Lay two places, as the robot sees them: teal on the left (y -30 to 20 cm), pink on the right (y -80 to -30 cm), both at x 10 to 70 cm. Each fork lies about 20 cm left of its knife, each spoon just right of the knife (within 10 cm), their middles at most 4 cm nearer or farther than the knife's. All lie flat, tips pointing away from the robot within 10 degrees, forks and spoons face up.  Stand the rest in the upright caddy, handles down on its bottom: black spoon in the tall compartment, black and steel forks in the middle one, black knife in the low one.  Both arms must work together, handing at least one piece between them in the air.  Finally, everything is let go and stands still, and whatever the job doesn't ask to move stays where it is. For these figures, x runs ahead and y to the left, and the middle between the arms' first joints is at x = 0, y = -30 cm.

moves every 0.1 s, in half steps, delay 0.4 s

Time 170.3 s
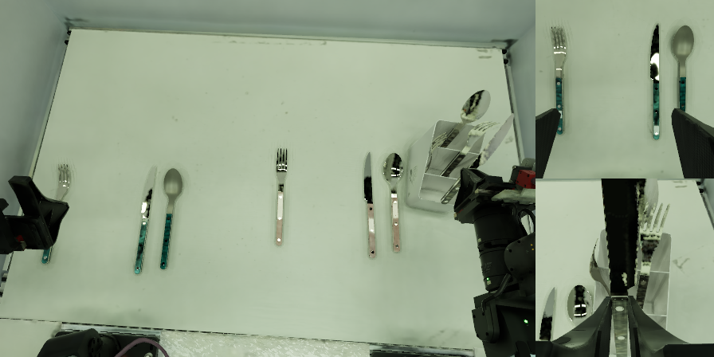C573 R584637293513522597599497488012 L412622277505567574600499494089

R523462517520508501490
R518462514518506500490
R515466511517504498490
R515466511517504498490
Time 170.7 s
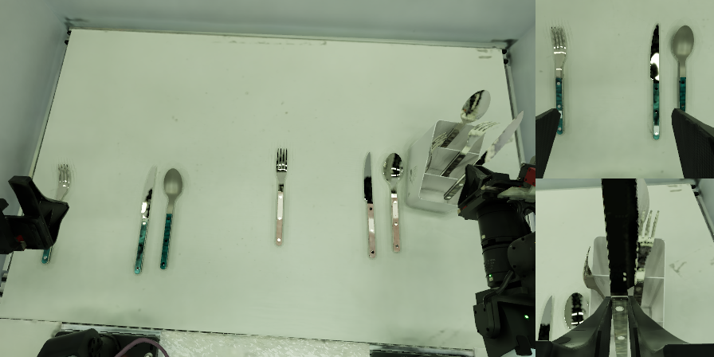C573 R586637294515520597599499485012 L412622277505567574600499494089

R515466511517504498490
R514468509516504497490
R512472508514504498490
R507476505511502498490
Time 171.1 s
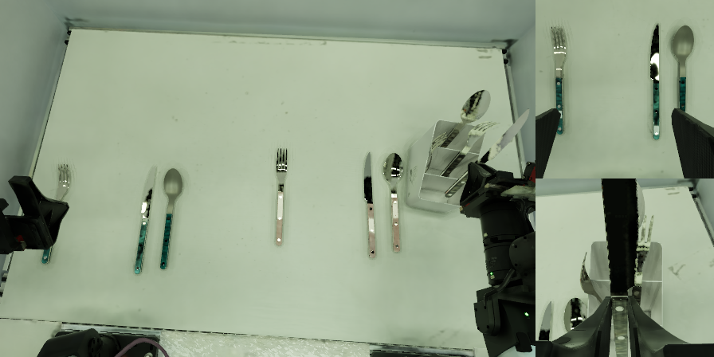C573 R586636295516519597599500484012 L412622277505567574600499494089

R504484505507502499490
R501494502
hold
hold
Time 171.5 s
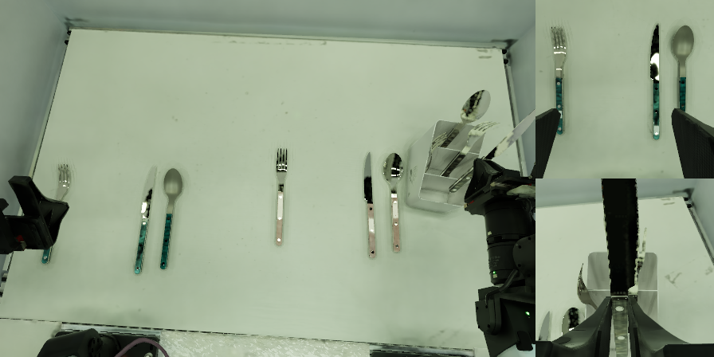C573 R588633296517514598598501483012 L412622277505567574600499494089

R499504498
R500504500
R500504500
R500504500
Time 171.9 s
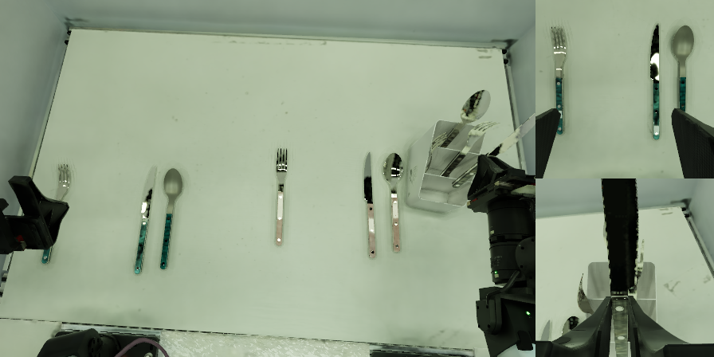C573 R588631297517511598598501482012 L412622277505567574600499494089

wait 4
R500522497
R500542497
R499568496
R500578497
R502566499509500498490
R503544503513500497490
R501506507519500497490
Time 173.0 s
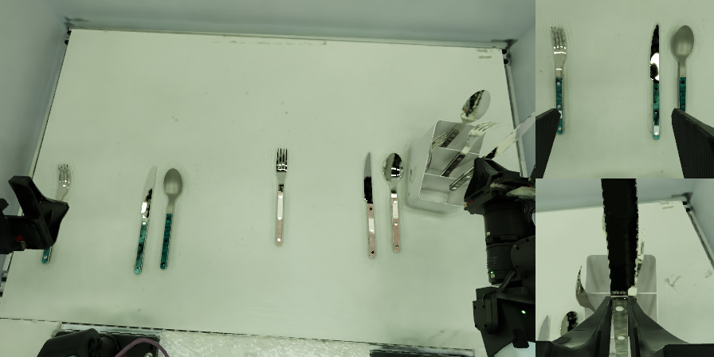C573 R588636296517513598598501482012 L412622277505567574600499494089

R501494510520500496490
R502492509520500496490
R502500506516500497490
R503502503513500497490
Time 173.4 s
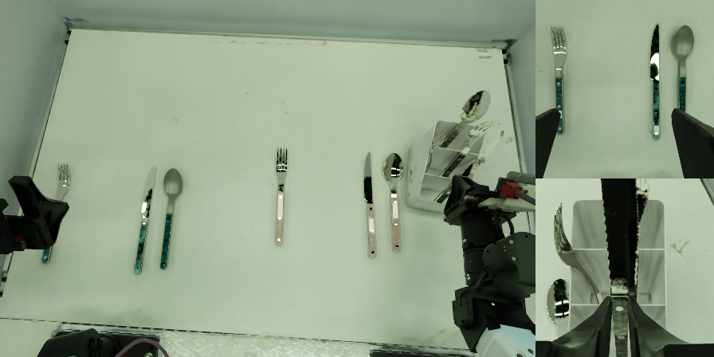C573 R588653294517520596598501482012 L412622277505567574600499494089

R501492504513500497490
R500488506513500497490
R501492504511500498490
R501496502510500496490
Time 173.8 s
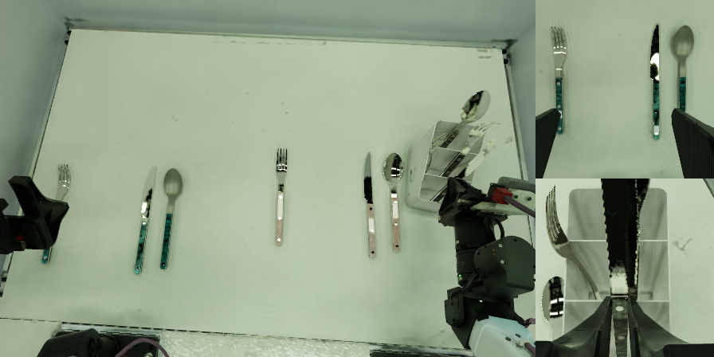C573 R588658294517517597598501482012 L412622277505567574600499494089

R501500502509500498490
R498498501509500498490
hold
hold
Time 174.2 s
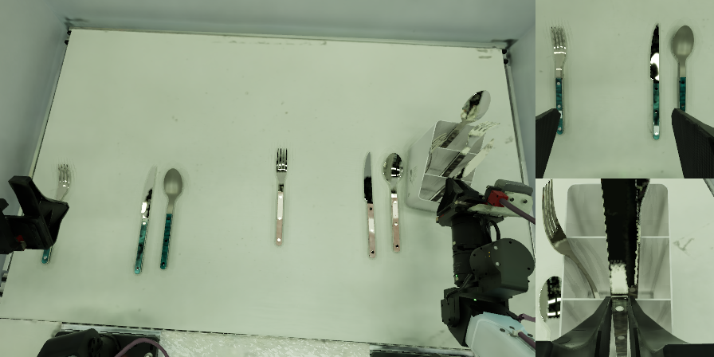C573 R588659295517515597598501482012 L412622277505567574600499494089

hold
hold
hold
hold
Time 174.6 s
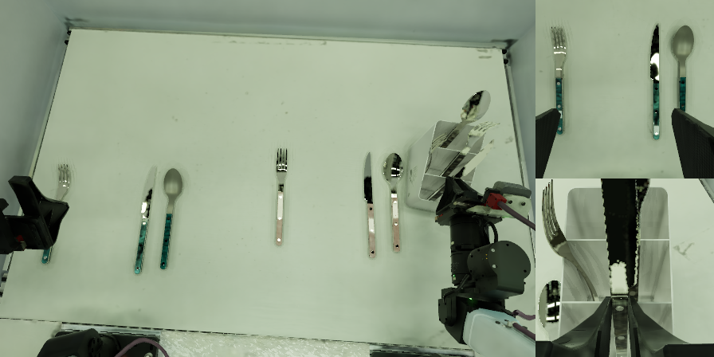C573 R588659295517512598598501482012 L412622277505567574600499494089

hold
hold
R500498500500500500519
R500498500500500500519
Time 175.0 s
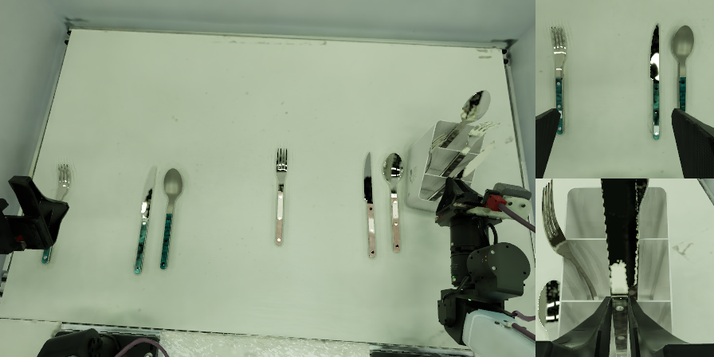C573 R588659295518511598598501482012 L412622277505567574600499494089

R500500500500500500517
hold
hold
hold
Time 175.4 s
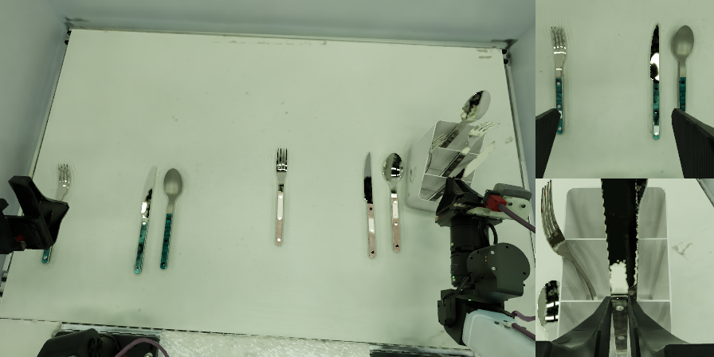C573 R588659295518511598598501482020 L412622277505567574600499494089

hold
R496480480
R491460463
R467434438490496501508
R445430428476496503508
R418454428450494507517
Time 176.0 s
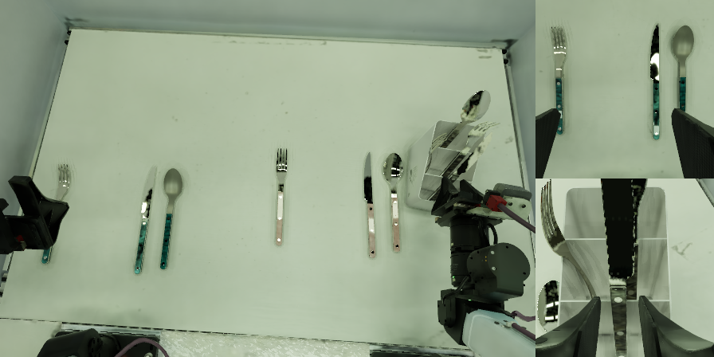C573 R588659295518511598598501482030 L412622277505567574600499494089

R408476435430494508512
R400496447414498509519
R396486448412500506512
R400470465415502503521
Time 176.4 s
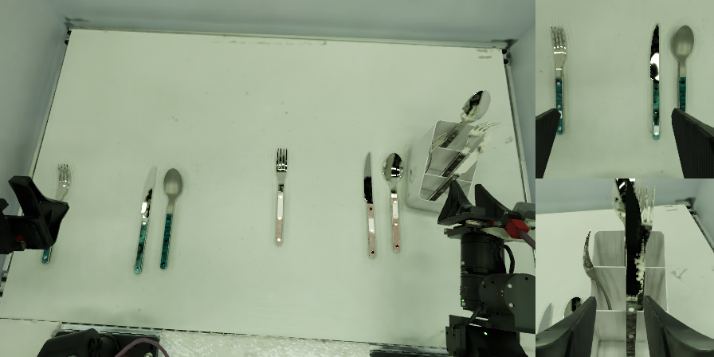C573 R582639287515499599599501485039 L412622277505567574600499494089

R417472485416506499514
R439494500420510493520
R446496505425508494511
R450486501441504496514
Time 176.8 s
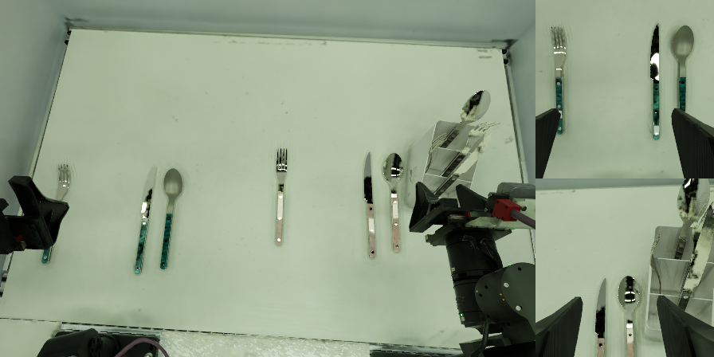C573 R562626284503522597600504496061 L412622277505567574600499494089

R458476497452502497507
R481486482466502498505
R496500474476502497500
R509514468482502497500
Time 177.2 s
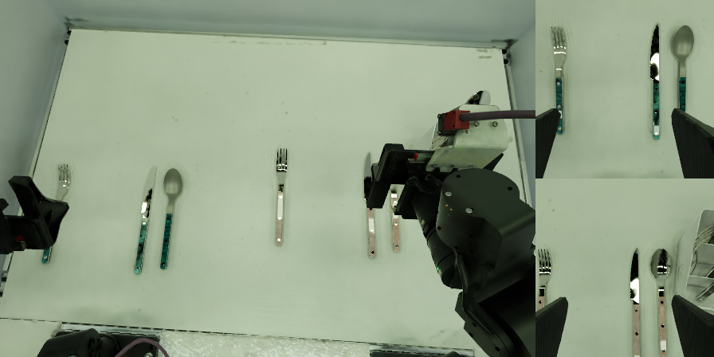C573 R547620290502553585600502496083 L412622277505567574600499494089

R509508474487502498500
R504502480492500499500
R504498483492500499500
R502496487
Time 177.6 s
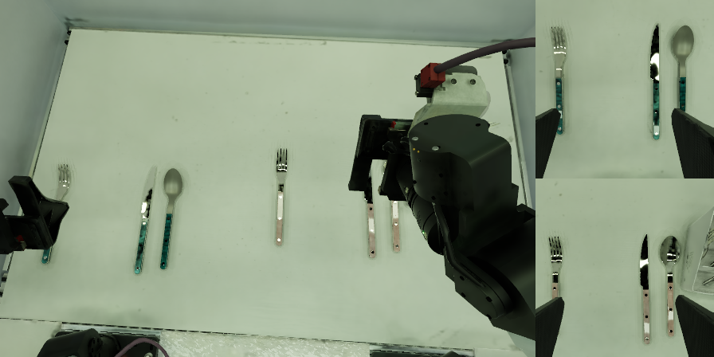C573 R542616292503564577600501495088 L412622277505567574600499494089

R501494492
hold
R499504498
hold
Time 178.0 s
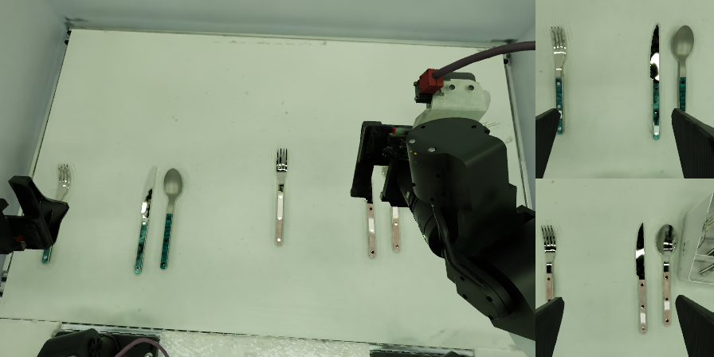C573 R543617290504567574600500495088 L412622277505567574600499494089

R498500504
R498500504
hold
hold
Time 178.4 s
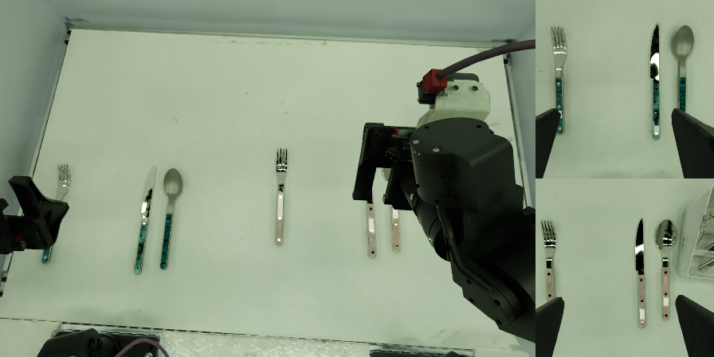C573 R544617289504568573600500495088 L412622277505567574600499494089

hold
hold
hold
hold
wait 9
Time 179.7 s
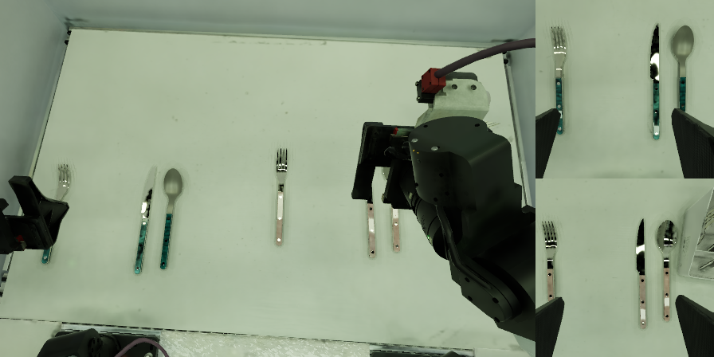C573 R543617289504568573600500495088 L412622277505567574600499494089

done
